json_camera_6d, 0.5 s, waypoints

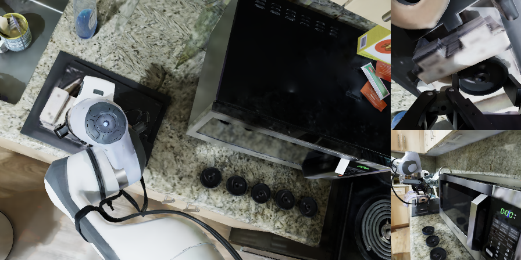R -294 -34 901, -42 -7 90, -78 54 -32, 59. Camera 1006, 24 -21 -95
{"arm": {"position": [-0.294, -0.034, 0.901], "rotation": [0.464, 0.840, 0.281, -0.780, 0.538, -0.320], "gripper": 0.059}}

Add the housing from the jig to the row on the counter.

{"arm": {"position": [-0.277, -0.043, 0.853], "rotation": [0.453, 0.843, 0.289, -0.784, 0.531, -0.321], "gripper": 0.018}}
